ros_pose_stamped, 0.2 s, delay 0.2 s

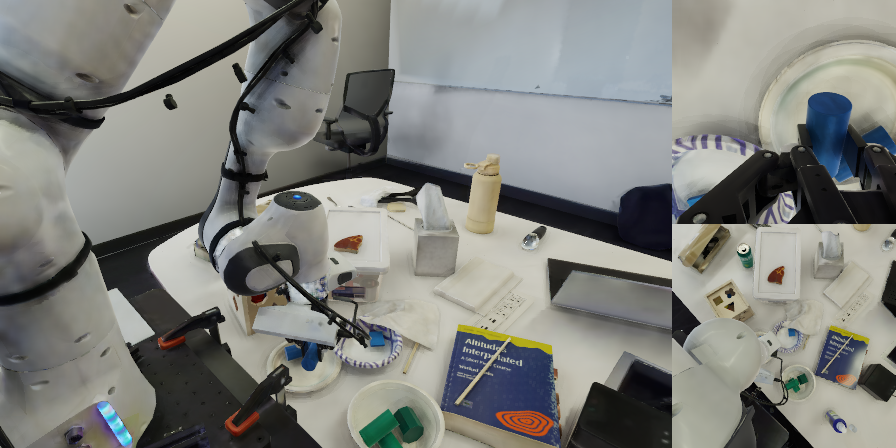R 352 -10 59, 9 6 -99, -51 86 1, 28. Camera -21 -459 622, 63 64 -44, 70 -71 -2
pose: {position: {x: 0.3524, y: -0.0102, z: 0.0592}, orientation: {x: -0.262, y: 0.964, z: 0.019, w: 0.051}}
gripper: {position: 0.0284}

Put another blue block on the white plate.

pose: {position: {x: 0.3627, y: -0.0114, z: 0.0270}, orientation: {x: -0.276, y: 0.959, z: 0.017, w: 0.058}}
gripper: {position: 0.0000}
